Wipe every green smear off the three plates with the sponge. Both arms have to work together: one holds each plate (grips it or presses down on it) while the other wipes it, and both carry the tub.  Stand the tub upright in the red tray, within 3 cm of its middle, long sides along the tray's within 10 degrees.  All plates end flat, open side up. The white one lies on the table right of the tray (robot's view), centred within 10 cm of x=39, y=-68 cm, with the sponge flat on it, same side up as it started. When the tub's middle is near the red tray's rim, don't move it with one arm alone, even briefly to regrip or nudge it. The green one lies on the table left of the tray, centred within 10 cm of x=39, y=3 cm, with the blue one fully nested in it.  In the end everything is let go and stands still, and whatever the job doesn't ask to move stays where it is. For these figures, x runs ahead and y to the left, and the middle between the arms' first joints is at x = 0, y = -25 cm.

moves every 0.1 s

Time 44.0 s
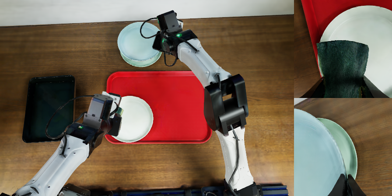C568 R514708388486584553593530477004 L468707312513587547597499475036

R500534510499509497498
R499530507500506498498
R500526505500504498498
R501526504500503498498
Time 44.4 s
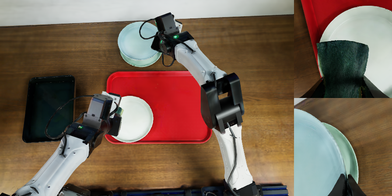C568 R513711390488583554591531473004 L468707312513587547597499475036

R502531501498503497498
R502534500498503496498
R503537499497503496498
R503535498497502496498 L500499502
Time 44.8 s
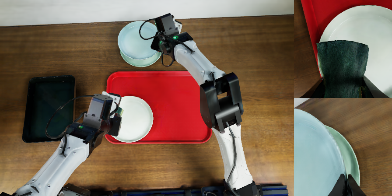C568 R513712391488582555591531473004 L468707312513588547597499475036

R503533497497502496498 L500498502
R503532496497502496498 L500498502
R503531496497502496498 L500498502
R503531496496502496498 L500498501
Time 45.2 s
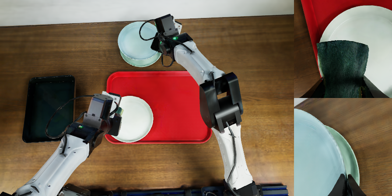C568 R513713391488582556591531473004 L468707312513587547597499475036

R503530496497502496498
R503526496497501497498
R502516497498501498498
R501504500
